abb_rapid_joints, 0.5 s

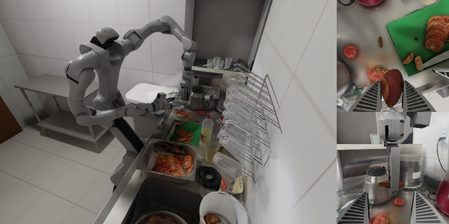R joints -94 -7 -38 -118 -12 -14 23, 342 266 222, 49 85 -17, 87 -50 -1, 88. L joints -67 62 155 -110 -127 61 21, 389 338 221, 0 0 -100, -37 -93 0, 43. Camera 656 -802 878, -28 77 -56, 94 34 0
T_ROB_R: MoveAbsJ [-94.2,-7.4,-38.2,-117.9,-12.3,-13.6,23.1], vmax, fine, tool0;
T_ROB_R: g_MoveTo 88.3;
T_ROB_L: MoveAbsJ [-67.1,61.7,155.1,-110.2,-127.3,61.3,21.3], vmax, fine, tool0;
T_ROB_L: g_MoveTo 43.5;

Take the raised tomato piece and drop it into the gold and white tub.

T_ROB_R: MoveAbsJ [-87.2,1.0,-41.3,-106.5,-12.5,-14.3,20.6], vmax, fine, tool0;
T_ROB_R: g_MoveTo 88.8;
T_ROB_L: g_MoveTo 41.3;
